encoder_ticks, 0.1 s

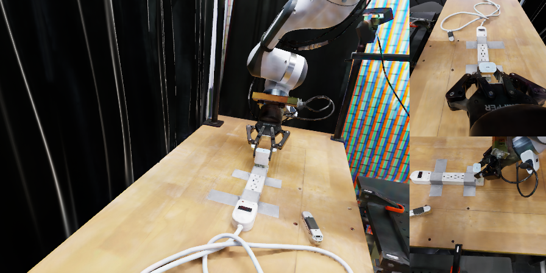R joints -2 44 -35 -109 60 97 19, 483 -147 67, 0 74 -67, 100 -1 -1, 43. Camera 430 578 426, 29 -87 -40, -94 -33 4
2023,2547,1649,809,2733,3147,2264,43

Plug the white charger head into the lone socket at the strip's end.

2021,2552,1651,811,2737,3149,2262,2
